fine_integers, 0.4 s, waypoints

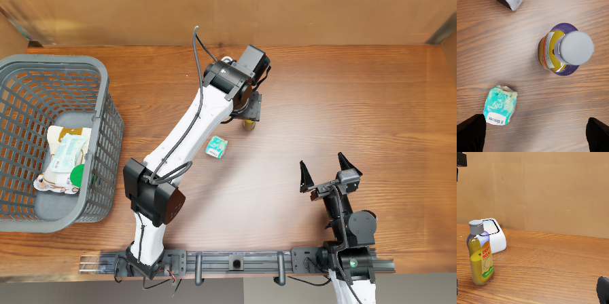R 242 -212 199, 98 20 0, 20 -98 1, 98. L 390 -3 203, 28 -8 -96, -14 -99 4, 69. Camera 29 34 896, 33 -1 -95, -2 -100 0
24160,-21220,19946,-21204,-2179,-21198,9800,39030,-268,20259,30383,-2078,4446,6893

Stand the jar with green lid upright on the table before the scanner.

24159,-21223,19961,-21194,-2181,-21216,9800,36511,14671,29746,30264,3825,5632,6992
